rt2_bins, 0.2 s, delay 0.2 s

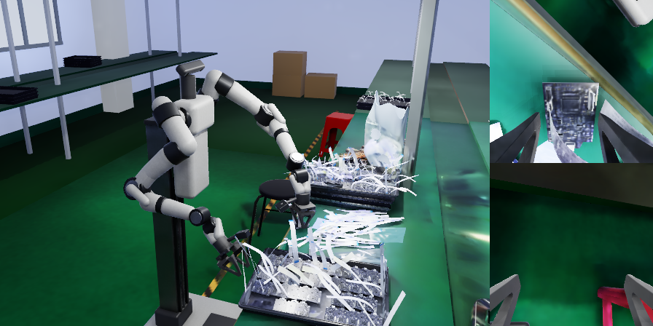R 379 -306 -52, 75 -12 -65, 3 -98 21, 89. L 521 -29 20, 0 0 -100, -69 72 0, 49. Base. Camera 870 -1575 846, -33 88 -34, 93 36 0

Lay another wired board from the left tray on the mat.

0 128 128 128 128 128 128 2 131 149 151 131 131 144 118 128 128 128
